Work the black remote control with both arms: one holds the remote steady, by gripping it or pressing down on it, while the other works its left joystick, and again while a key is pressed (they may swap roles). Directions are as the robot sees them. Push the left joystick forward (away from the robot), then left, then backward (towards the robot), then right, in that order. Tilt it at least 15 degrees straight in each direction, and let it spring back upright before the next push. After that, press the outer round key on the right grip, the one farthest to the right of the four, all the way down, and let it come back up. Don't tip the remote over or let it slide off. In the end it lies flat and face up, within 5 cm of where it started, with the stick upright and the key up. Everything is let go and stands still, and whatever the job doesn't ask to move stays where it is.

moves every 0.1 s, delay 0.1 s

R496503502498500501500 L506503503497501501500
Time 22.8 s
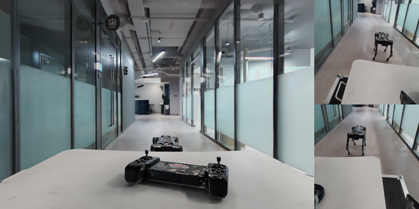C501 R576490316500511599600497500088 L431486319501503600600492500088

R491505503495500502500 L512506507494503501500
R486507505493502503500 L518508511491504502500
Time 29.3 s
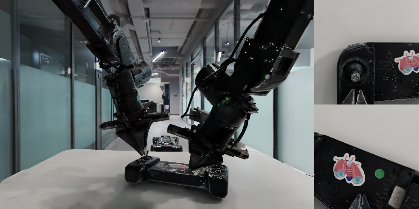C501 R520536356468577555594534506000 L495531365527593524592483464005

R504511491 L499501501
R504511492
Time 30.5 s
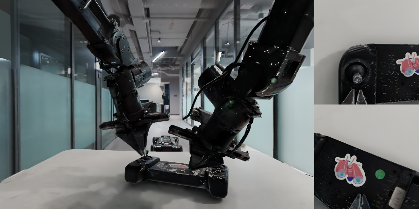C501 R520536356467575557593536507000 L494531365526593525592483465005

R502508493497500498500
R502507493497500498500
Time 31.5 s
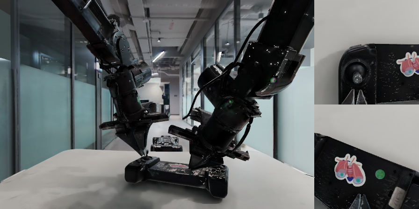C501 R520536356467575557593535507000 L495531365526593525592483465005

R504511491497500498500 L502500508
R504511491496500498500 L502499507
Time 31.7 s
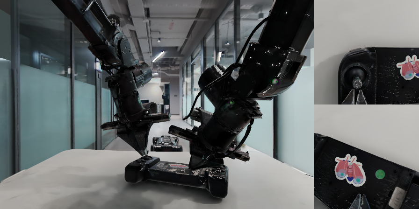C501 R520536356466574558593536508000 L495531367526593525592483465005

R504511491496500498500 L502500505
R504511491496500498500 L502499506
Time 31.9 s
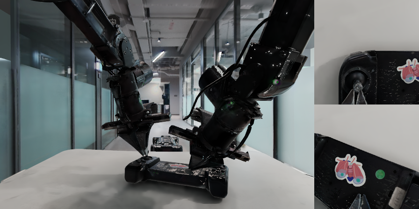C501 R520536356466574558593536508000 L495531367526594524592483465005

R504511491495500498500 L503499508
R504511491495500497500 L503498508
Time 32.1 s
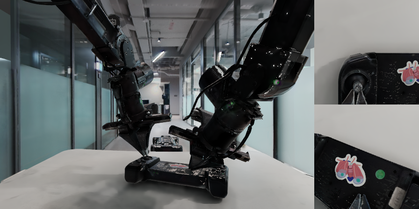C501 R520536356466574558593536508000 L496532368526594524592484466005

R504511491495500497500 L502498506
R504511491496500498500 L501497504
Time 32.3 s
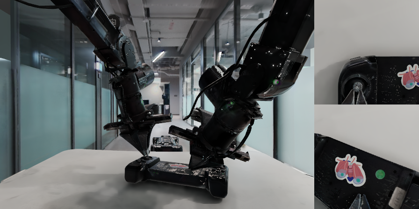C501 R520536356466574558593536508000 L496532369525594524592484466005

R504511491496500498500 L501497503
R504511491495500498500 L501497503
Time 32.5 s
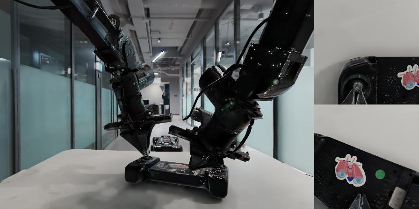C501 R520536356466574558593536508000 L496532369525594524592484466005

R504511491495500497500 L501497503
R504511491495500497500 L501497504
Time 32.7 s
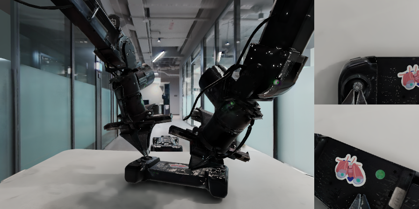C501 R520536356466574558593536508000 L496532369525594524592484466005

R504511491495500498500 L501497503
R504511491496500498500 L501497503
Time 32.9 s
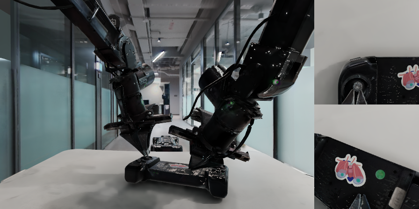C501 R520536356466574558593536508000 L496532369526594524592483466005

R504511491496500498500 L501498503
R504511491496500498500 L500498502
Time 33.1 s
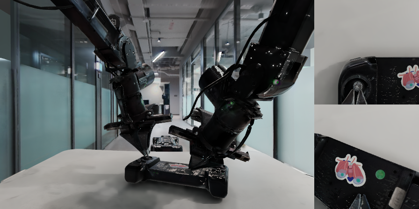C501 R520536356466574558593536508000 L496532369526594524592483466005

R504511491495500497500 L500499502
R504511491495500497500
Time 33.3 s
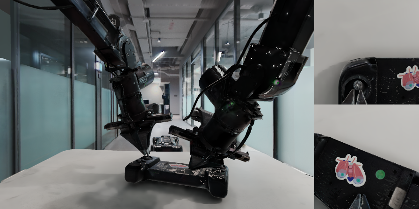C501 R520536356466574558593536508000 L496532370526594524592483466005

R504511491495500497500
R504511491495500498500
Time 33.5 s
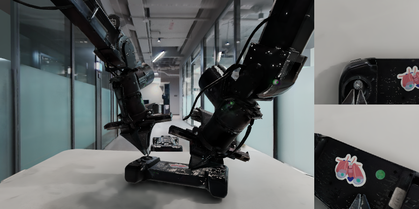C501 R520536356467574558593536508000 L496532370526593524592483466005

R504511491495500498500
R504511491496500498500 L498499494
R504511491496500498500 L496499487
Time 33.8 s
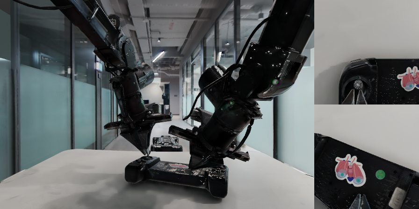C501 R520536356466574558593536508000 L496532370526593525592483466005

R504511491495500498500 L498499483
R504511491495500497500 L501500483
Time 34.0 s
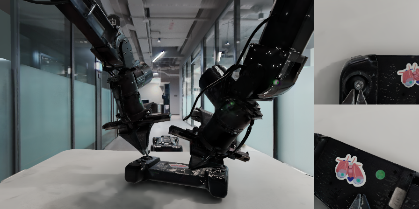C501 R520536356466574558593536508000 L495531367527593525592483465005

R504511491495500497500 L509500489
R504511491495500498500 L515500494
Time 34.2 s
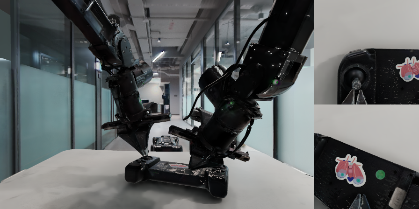C501 R520536356467574558593536508000 L496531366526593526592484465005

R504511491496500498500 L514501500
R504511491496500498500 L509506502497500502500
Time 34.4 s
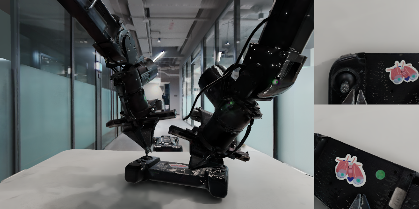C501 R520536356466574558593536508000 L500529368528592528592483464005

R505511491496500498500 L498509500496500502500
R504511491495500497500 L491507498496500502500
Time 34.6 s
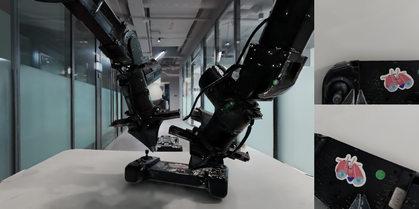C501 R520536356466574559593536508000 L501530369527592528592483465005

R504511491495500497500 L491506496496500502500
R504511491495500497500 L492506495496500501500
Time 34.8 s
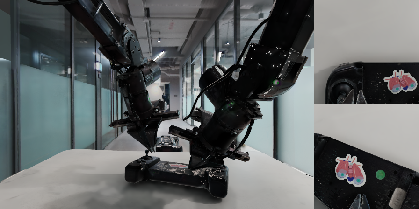C501 R520536356467574558593536508000 L499530370527592528593483466005

R504511491495500498500 L493506495496501501500
R504511490495500498500 L493506495497501502500
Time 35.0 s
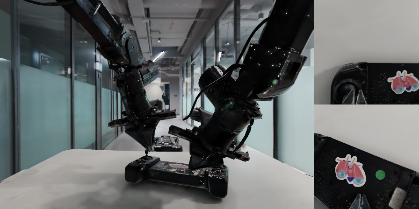C501 R520536356467574558593536508000 L499530370528592527592482466004

R504511491496500498500 L490506496497501502500
R504511491496500498500 L489506496497501502500
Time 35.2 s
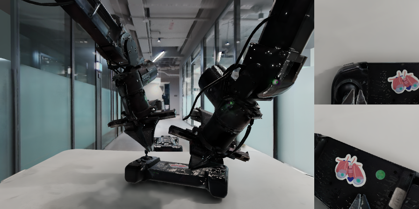C501 R520536356466574558593536508000 L498530371528592527592482466004

R504511491495500498500 L489506495497501502500
R504511491495500497500 L492506494497500502500
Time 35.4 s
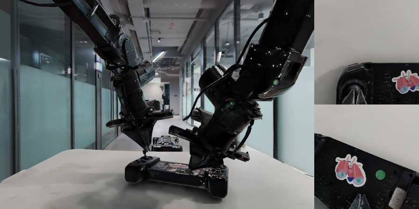C501 R520536356466574558593536508000 L497530371527592527592483466004

R504511491495500497500 L496505493497501502500
R505511491495500498500 L498503494497501502500
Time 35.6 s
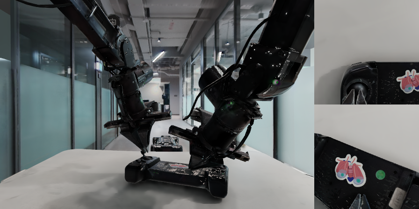C501 R520536356467574558593536508000 L496531371527592527592483466004

R504511491496500498500 L498503494498501502500
R504511491496500498500 L497504494
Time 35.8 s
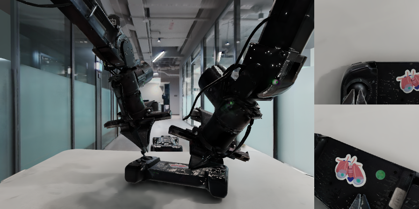C501 R520536356466574558593536508000 L496530371527592527592483466004

R504511491495500497500 L497505493497500502500
R504511491495500497500 L498503495
